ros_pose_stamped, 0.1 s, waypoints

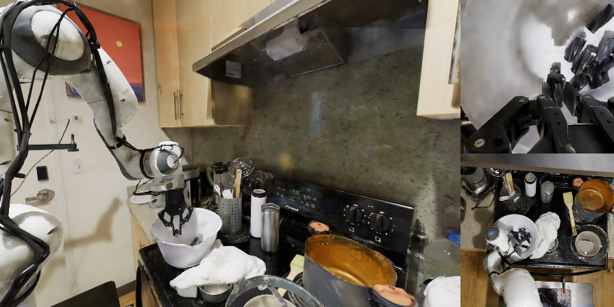R 407 182 113, -6 -17 -98, 95 -30 -1, 16. Camera 134 -459 502, 64 76 -13, 76 -65 -1
pose: {position: {x: 0.4071, y: 0.1822, z: 0.1133}, orientation: {x: 0.803, y: 0.590, z: -0.075, w: 0.049}}
gripper: {position: 0.0158}

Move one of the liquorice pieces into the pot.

pose: {position: {x: 0.4073, y: 0.1818, z: 0.1125}, orientation: {x: 0.808, y: 0.583, z: -0.072, w: 0.052}}
gripper: {position: 0.0160}
